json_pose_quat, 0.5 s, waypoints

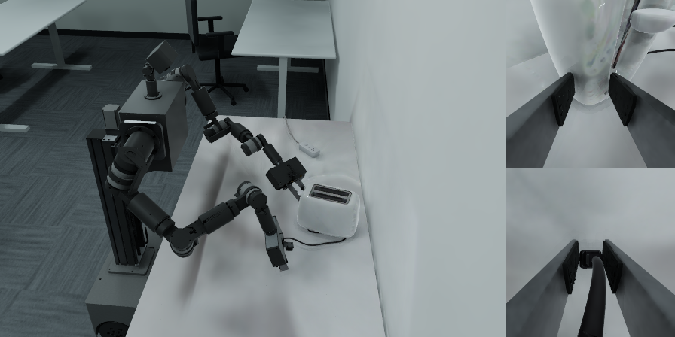R 534 -407 68, 31 4 -95, 13 -99 1, 24. L 594 -31 89, 62 -61 -49, -70 -72 0, 38. Camera 543 -1561 1262, -8 82 -56, 99 10 0
{"right": {"position": [0.534, -0.407, 0.068], "rotation": [0.008, -0.985, -0.066, -0.156], "gripper": 0.024}, "left": {"position": [0.594, -0.031, 0.089], "rotation": [0.190, 0.800, -0.325, 0.467], "gripper": 0.038}}

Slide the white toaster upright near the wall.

{"right": {"gripper": 0.000}, "left": {"position": [0.597, -0.044, 0.090], "rotation": [0.188, 0.802, -0.321, 0.468], "gripper": 0.036}}
